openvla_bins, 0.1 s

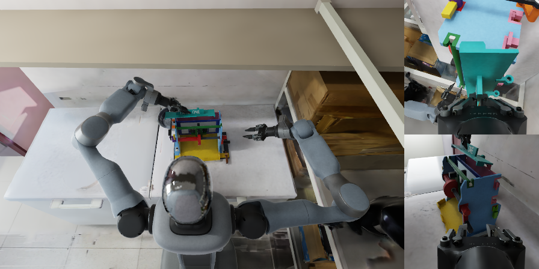R 238 -5 1151, -77 6 63, 36 -78 52, 39. L -69 -122 1137, 88 33 35, -6 -64 77, 7. Camera 1177, -1 -56 -83

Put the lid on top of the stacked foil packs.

128 128 128 128 128 128 97 129 130 130 128 128 128 0
